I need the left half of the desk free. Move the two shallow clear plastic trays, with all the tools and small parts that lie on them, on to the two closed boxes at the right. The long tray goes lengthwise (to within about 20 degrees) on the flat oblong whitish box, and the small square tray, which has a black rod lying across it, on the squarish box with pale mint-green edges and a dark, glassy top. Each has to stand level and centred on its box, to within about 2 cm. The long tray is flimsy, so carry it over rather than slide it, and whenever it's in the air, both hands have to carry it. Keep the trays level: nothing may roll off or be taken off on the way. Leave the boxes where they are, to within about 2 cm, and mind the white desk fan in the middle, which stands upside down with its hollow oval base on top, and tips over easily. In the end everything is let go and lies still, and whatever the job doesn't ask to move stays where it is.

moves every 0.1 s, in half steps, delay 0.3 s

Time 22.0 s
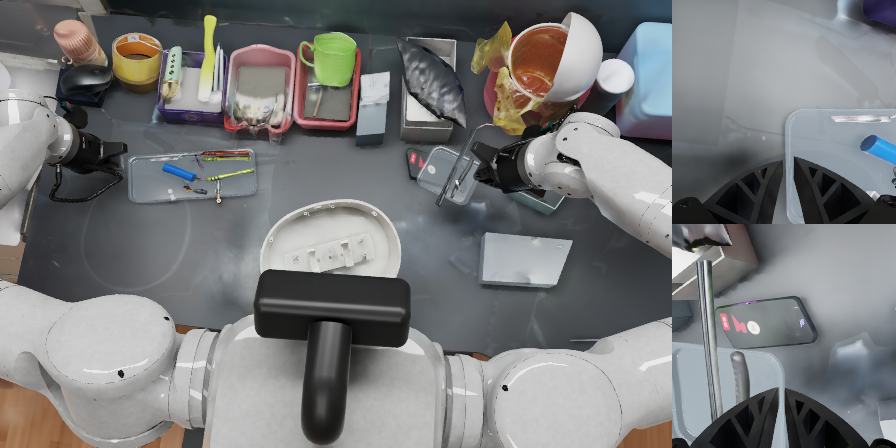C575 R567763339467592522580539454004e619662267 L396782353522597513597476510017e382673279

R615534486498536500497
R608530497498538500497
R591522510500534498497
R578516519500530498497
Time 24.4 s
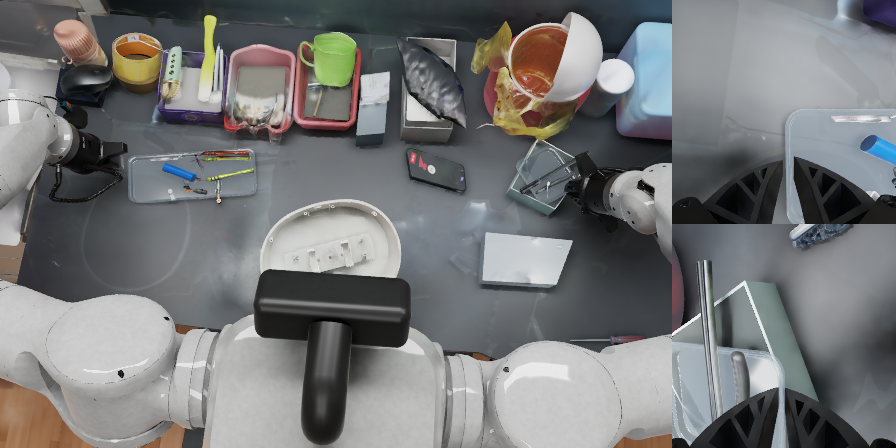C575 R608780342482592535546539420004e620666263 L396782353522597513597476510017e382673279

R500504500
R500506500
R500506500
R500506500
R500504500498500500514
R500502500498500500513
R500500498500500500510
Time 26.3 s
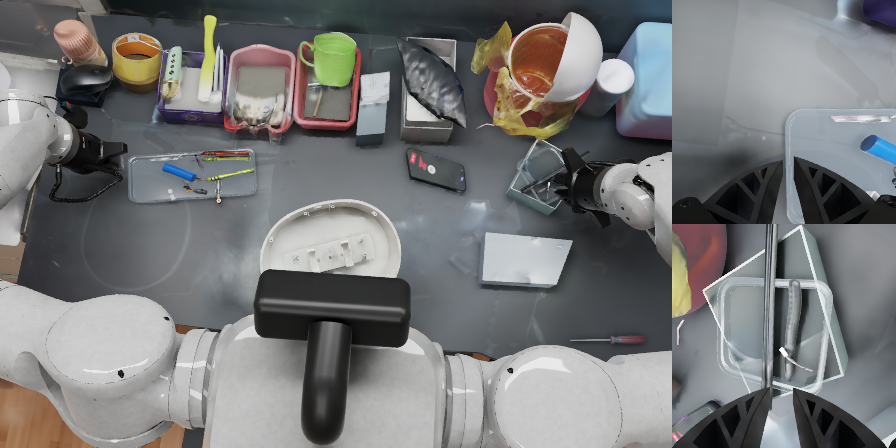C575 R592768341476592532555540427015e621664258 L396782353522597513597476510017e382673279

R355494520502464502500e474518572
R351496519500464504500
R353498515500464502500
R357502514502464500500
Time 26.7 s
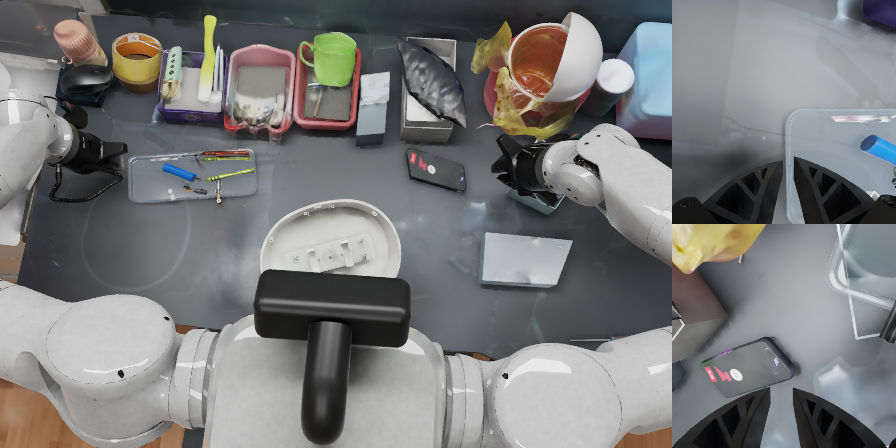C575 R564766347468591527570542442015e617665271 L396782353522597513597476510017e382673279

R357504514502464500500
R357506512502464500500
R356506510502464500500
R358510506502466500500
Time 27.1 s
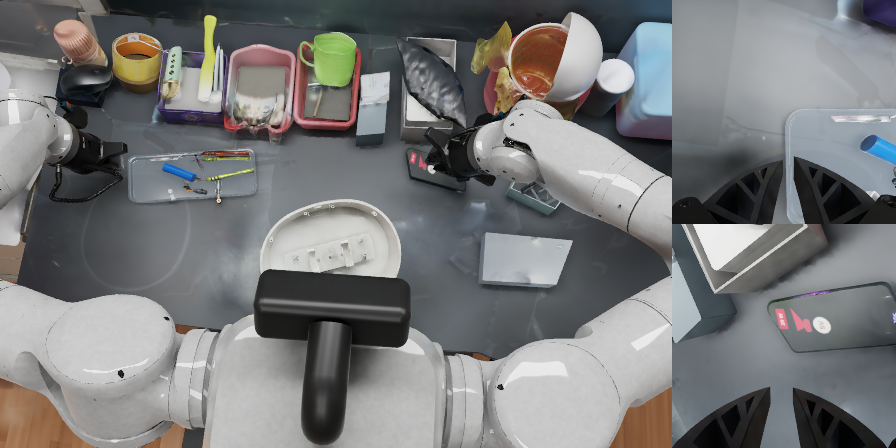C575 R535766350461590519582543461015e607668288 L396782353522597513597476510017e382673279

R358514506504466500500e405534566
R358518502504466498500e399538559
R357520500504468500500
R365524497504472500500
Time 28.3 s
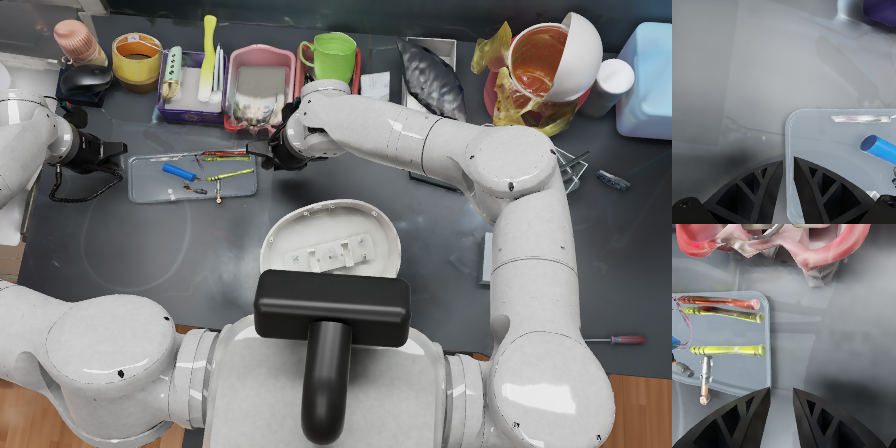C575 R467779351457590503590542509015e555684314 L396782353522597513597476510017e382673279

R498504496
hold
hold
R496508498 L502508498
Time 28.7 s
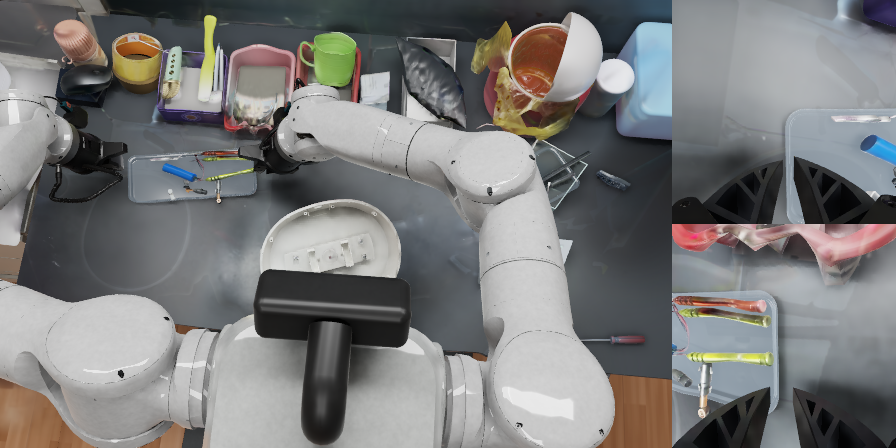C575 R465782351457590503590542509015e551686313 L396782353522597513597476510017e382674279

R490514497 L504516498
R484522497 L508526497
R482526498 L508532497502502500500
R484526497 L508532497
R486524497 L506530496
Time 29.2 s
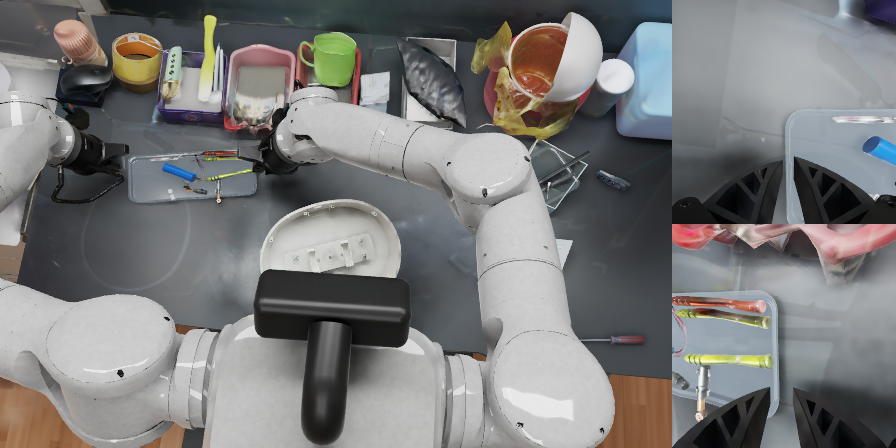C575 R463784351457590503590542509015e549687312 L397785354522597513597476510017e383675280

R490520499 L506522499
R492516499 L504518500
R496510500 L502512500
R496508498 L502508500
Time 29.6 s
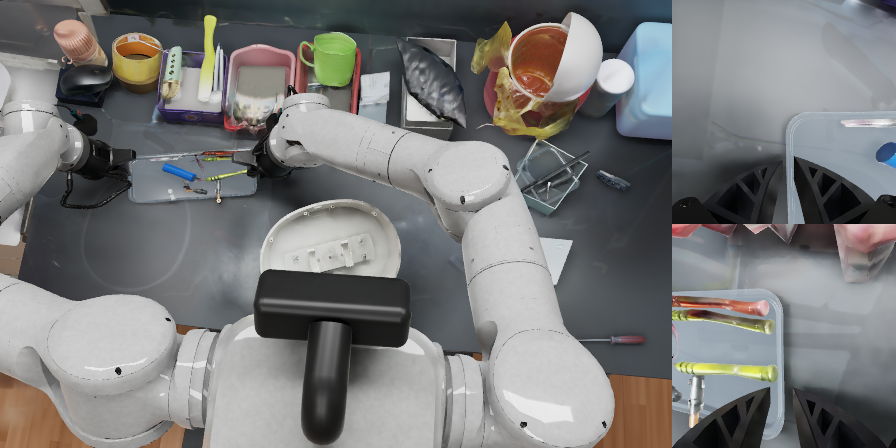C575 R460789351457590503590542509015e544690311 L398790353523596514597476509017e384677282

R498506500500500500484 L502508498500500500482
R498504498498500500484 L502508498500500500482
R500502498500500500494 L502508496498500500494
L499506494e503494508
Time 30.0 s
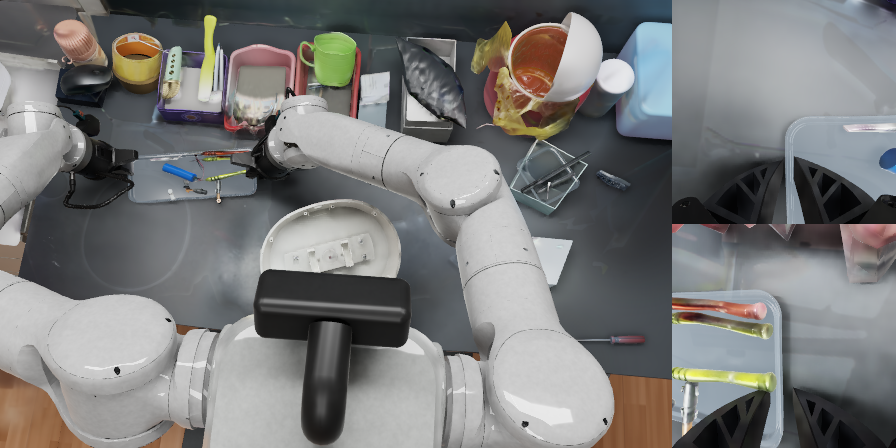C575 R460790351457590503590542509006e542691310 L399791354523596515596475509006e385678282

L501506494e503494508
L501506494
L499506494
L499506494
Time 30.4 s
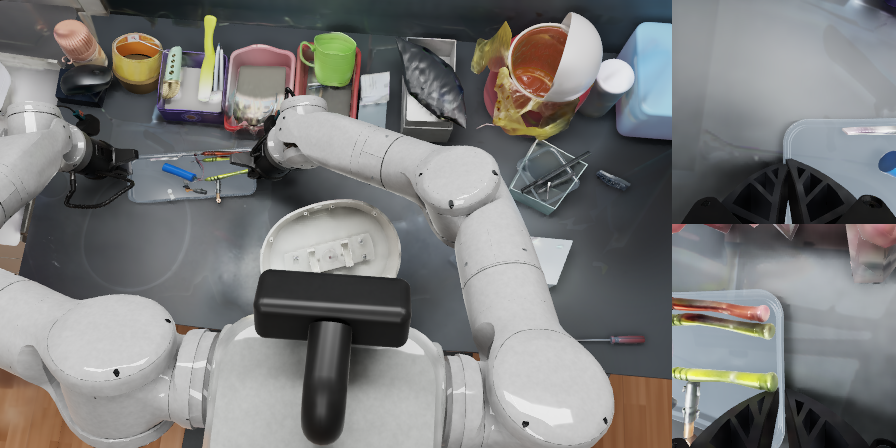C575 R459790351457590503590543509004e542691310 L399791355524596515596475510005e385678283

L501506494
L501506494
R500498498 L501502494
R500492498 L499496494
R500478498 L499482494
R500466500 L500470496
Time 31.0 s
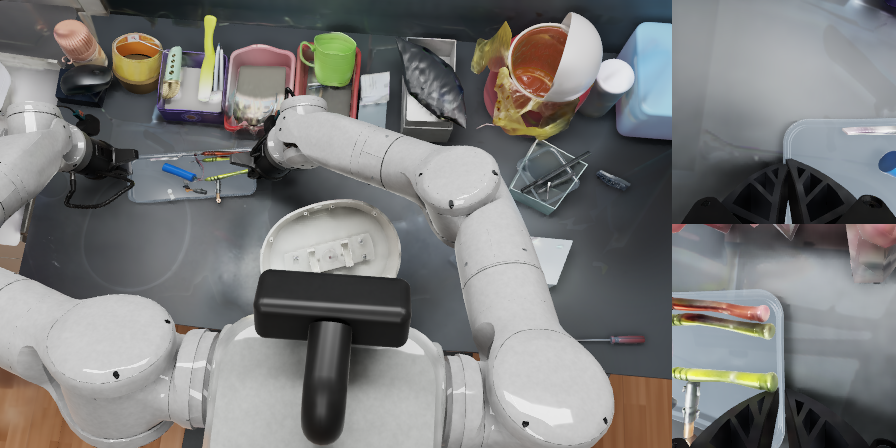C575 R459790351457590503590543509004e542691310 L399791355523596515596475510005e385677283

R499468506 L498470502
R499476506 L498478502
R498486504 L498490500
R499492506 L498496502
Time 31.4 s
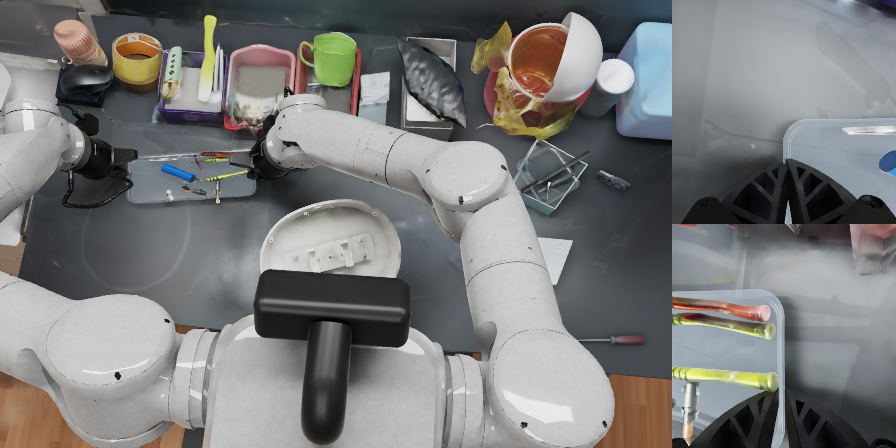C575 R460786350458591502590542509005e544689311 L399787354523596514597476509005e384675282

R498494504 L498498500
R498494504
R498494504
R498494504
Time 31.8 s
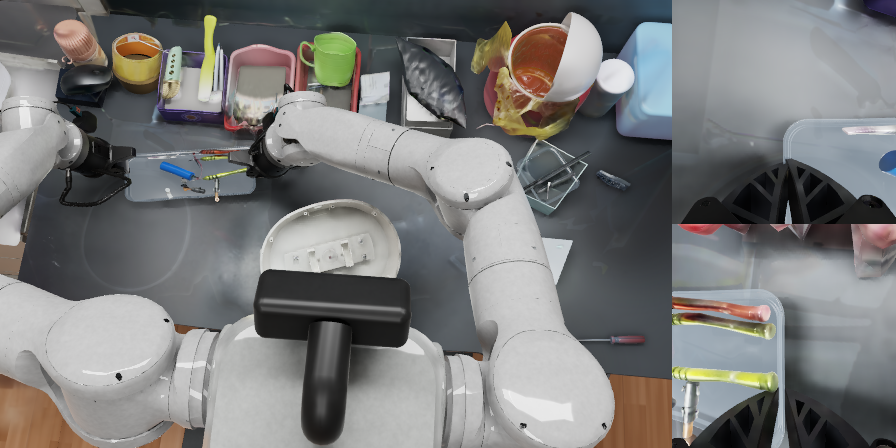C575 R460785350458591502590542509005e545688312 L399786354523596514596475509005e383674281

R498496504
R498498504
R500498502
hold
R504492502 L506494499
R510488499 L510488497
R524474496 L524474498
R534464493 L534464497500502500496
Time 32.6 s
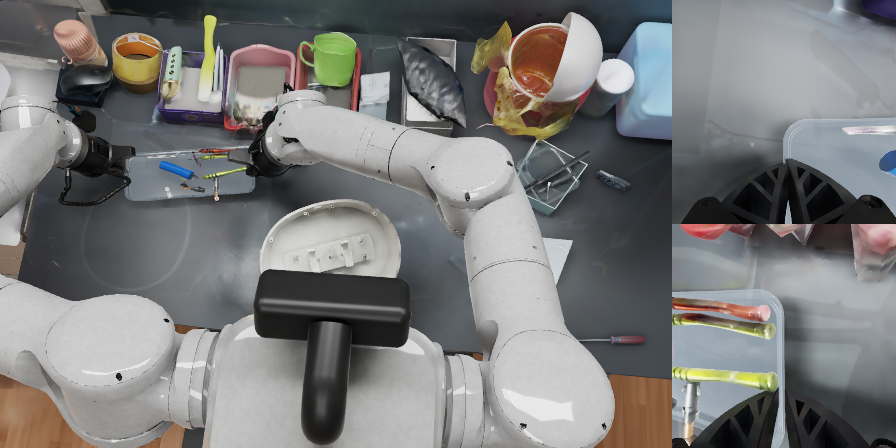C575 R460784350457590503590542509004e547687312 L399785354523596514597476510005e383674281

R554452493500504500497 L554450501502506500496
R565444490 L567442504502506500496
R588442493500506500497 L589440510500508498495
R600442493500508500497 L602440515500510498495
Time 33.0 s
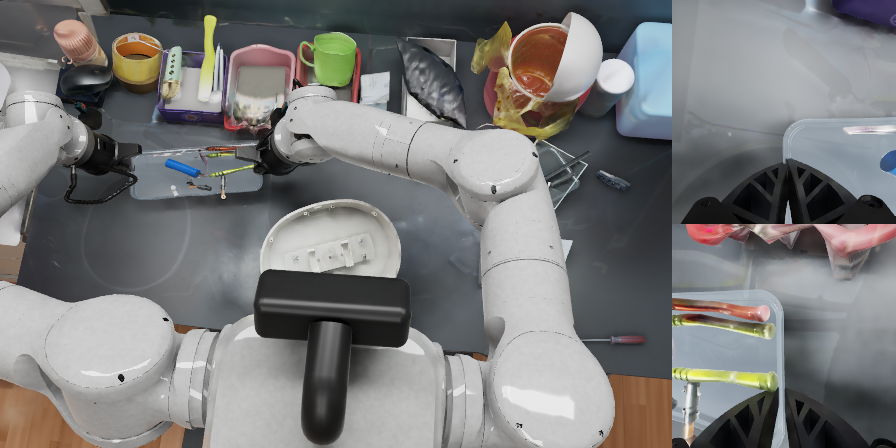C575 R466777349457590503590542508004e556683313 L405779353522597513597476509005e382672279

R612450494500510500497 L614446522502512500495
R616456496500512500497 L619452526502512500495
R618466496500512500497 L623460526502514498495
R618472496500512498497 L623466526502514498495
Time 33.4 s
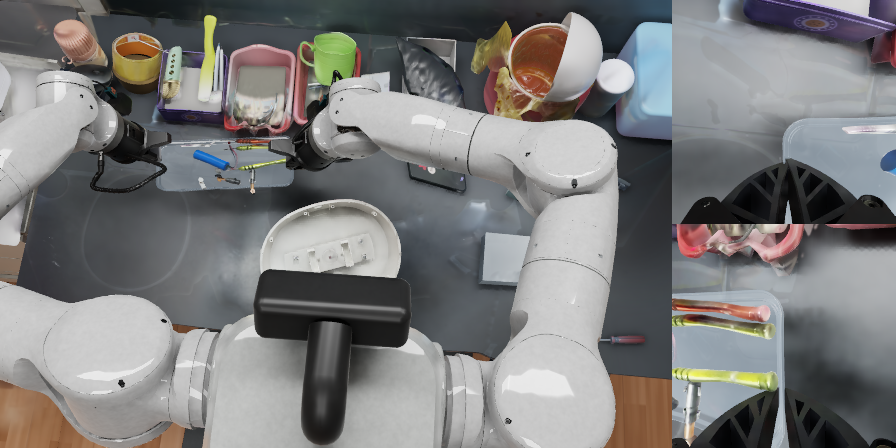C575 R485766348457590505590543503004e576675311 L424768355523597511597476504005e383670281

R620480492498512498497 L626472521502512500495
R622484492500512498497 L628476521502512500495
R623490487500512500497 L630482517502514498495
R623492483498510500497 L632486513502514498495
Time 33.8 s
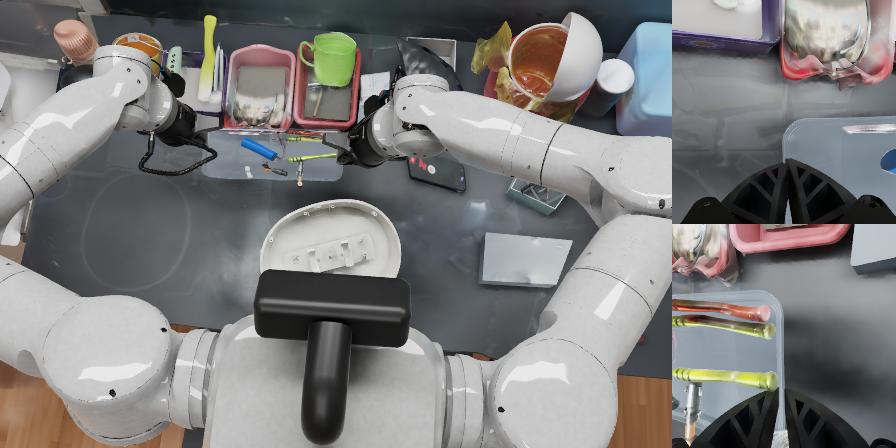C575 R508759347458590509590543495004e595669301 L448761359524597510597476496005e389673291

R623498481498510498497 L631492505500512500495
R623500479500510498497 L631494503500510500495e573532556
R622504474500510498497 L630500495500510498495e576536550
R624508469498510498497 L632504489500508498495
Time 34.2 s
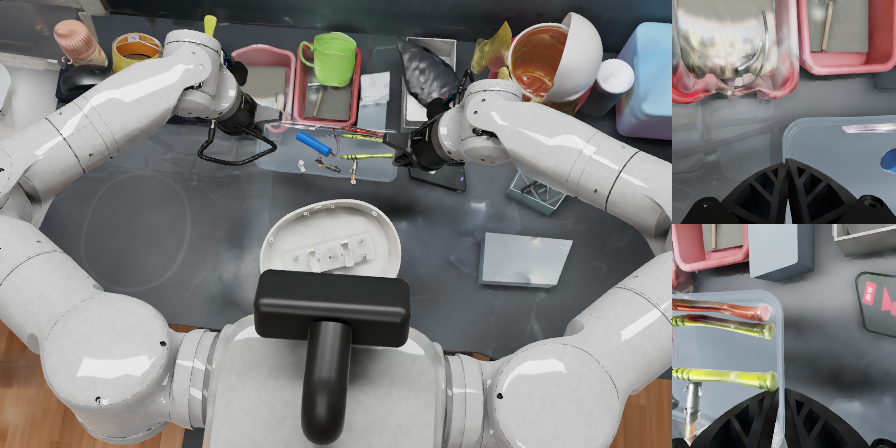C575 R532756345458590512590543489004e609666287 L473758361525596508596476488005e400677304

R621512464498508500497 L627508479500506498495
R621514462498508500497 L628510475500506498495
R621518456498506500497 L626514467498506500495
R620522452 L623516461e594540518
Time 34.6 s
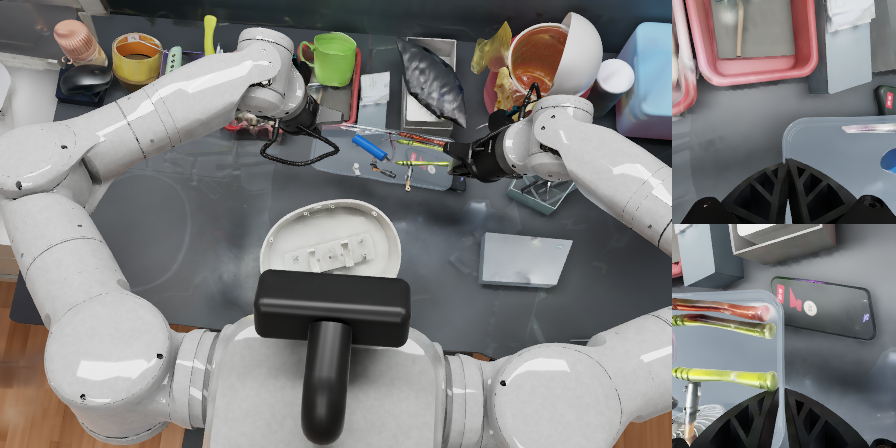C575 R556757340459590515589543485004e617664271 L498759360525596508596476483005e415682313

R616526446 L618520450e589546506
R615528442496504498497 L617526442
R611532434 L611528432
R606534431 L608528427
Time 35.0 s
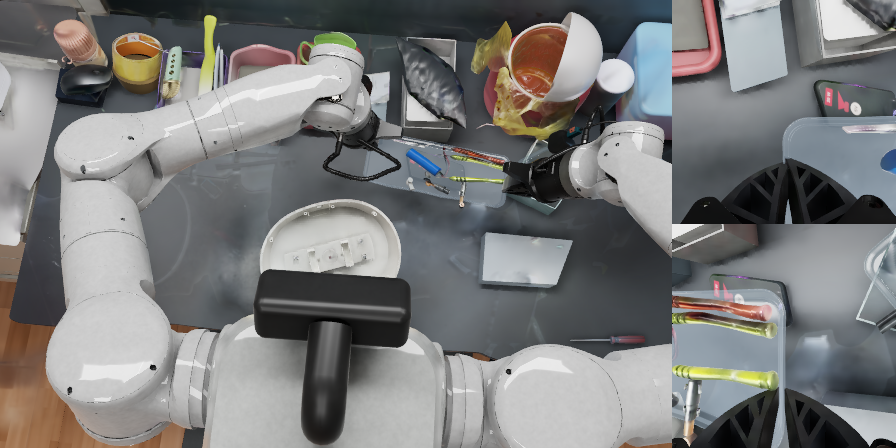C575 R579759332459590516589543484004e621664256 L522761353525597507595477481005e433688318

R600538425498498498497 L599532419500500498495
R596540424 L595534414500498498495
R582542425496496498497 L579536413498496500495
R572540430 L569536418498496500495
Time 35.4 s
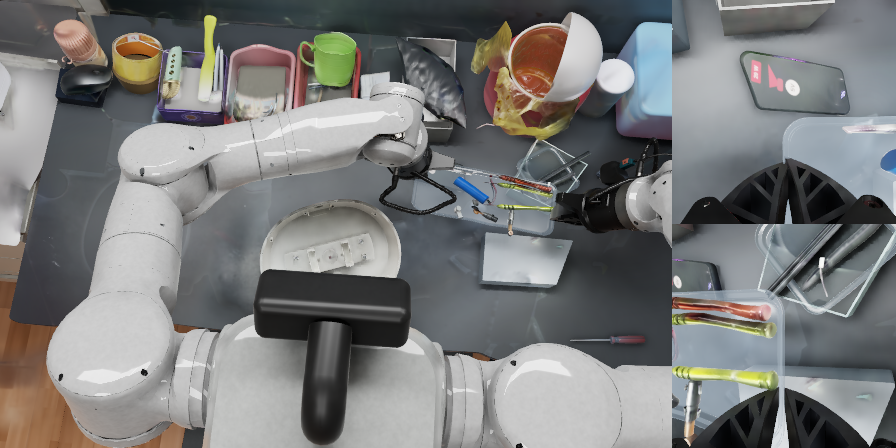C575 R600765320459590516589543484004e622663247 L542767341526596508595476482005e449694316

R555540441496496500497 L554536429498496498495
R544540446 L543536436
R531538459496496498497 L528534451498498500495
R520536470 L519532464
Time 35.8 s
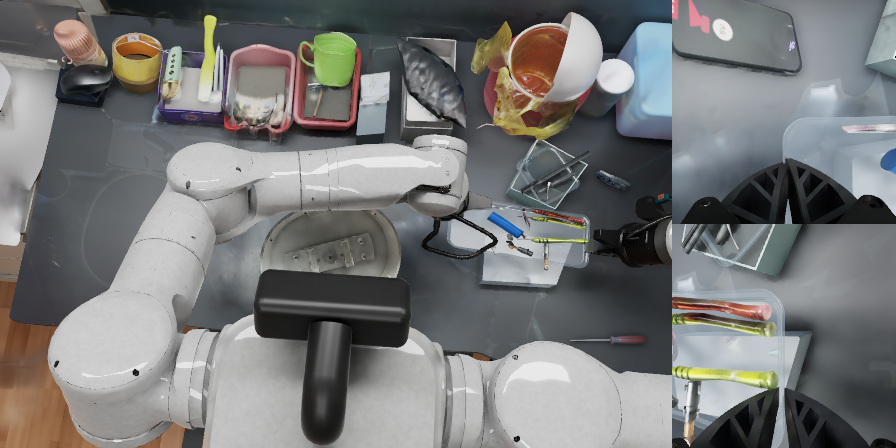C575 R614772308459590514589543487004e622663243 L555774326525596509596476485005e460699312

R511530483 L510526481
R505526488 L503520490
R501520492 L501514494
R501516492 L501512494
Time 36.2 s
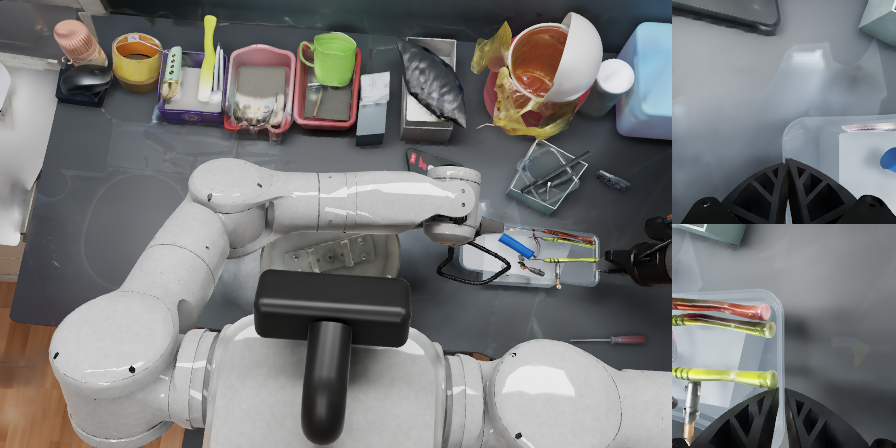C575 R618778303459590513590543488004e622664245 L559780320525596508596476487005e464702309

R503514492 L504510496
R503512494 L504508496
R501510492 L504504496
R501508492 L502502496
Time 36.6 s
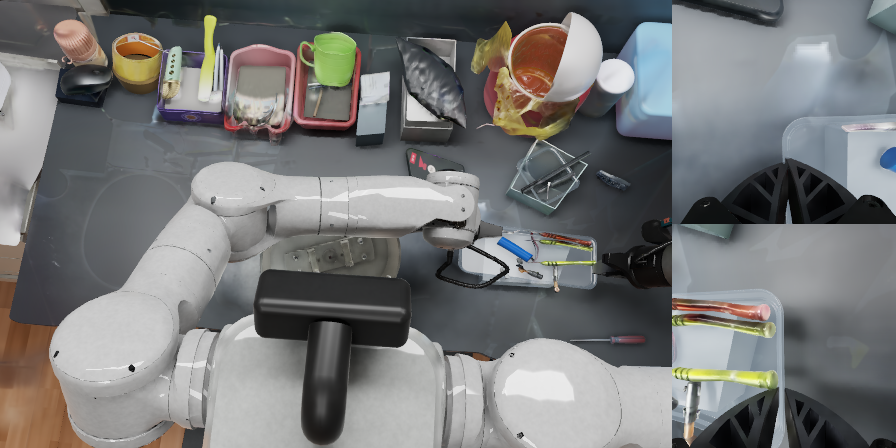C575 R618780303459590513590543488004e622665247 L559782320525596508596476487005e465703308

R501506492 L502502496
R501506492 L504502496
R501506492 L502502496
R501506492 L502502496
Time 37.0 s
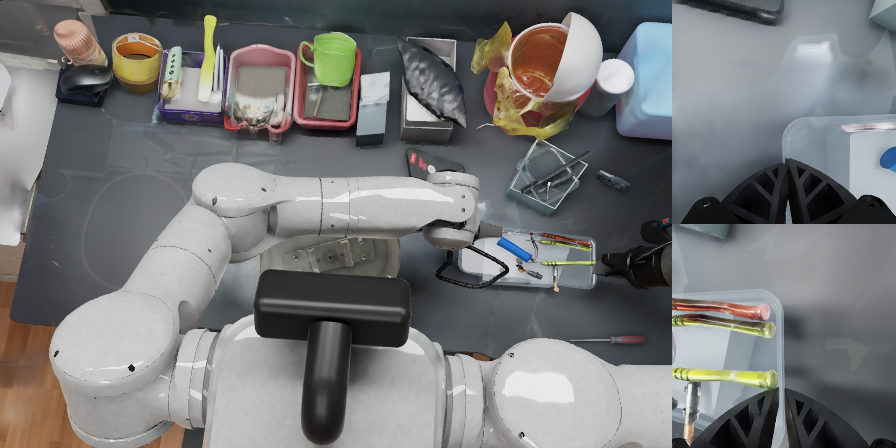C575 R618781303459590512590543488004e622665248 L559783319525596508596476486005e465703308

R501504494
R501504494
R500502496
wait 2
R500502498500500500514 L500498500500498500514
R500500498500500500513 L500498500500498500513
R500498498500500500509 L500498500500498500510
R502494502 L498496502
R504488502 L496486500
R506480503 L494480501
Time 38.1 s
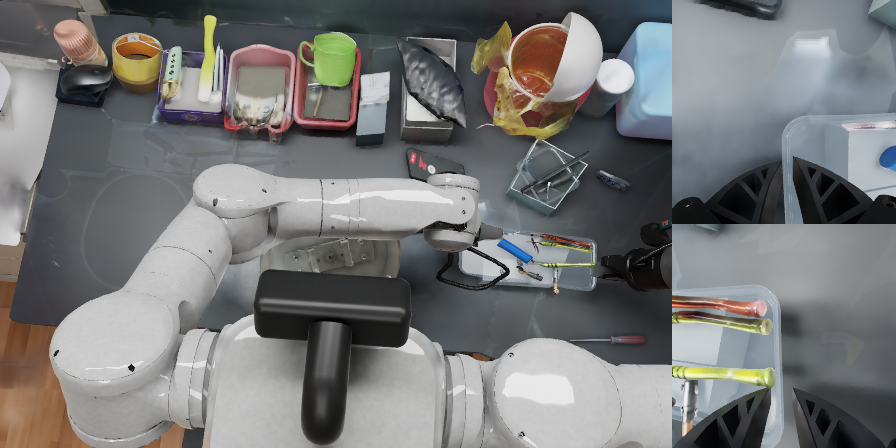C575 R618782302459591512590542488015e622665247 L559783319525596508596476487017e465703308

R514456501 L490452503
R522434500 L486426503
R526424502 L488410505
R522426504 L488410505
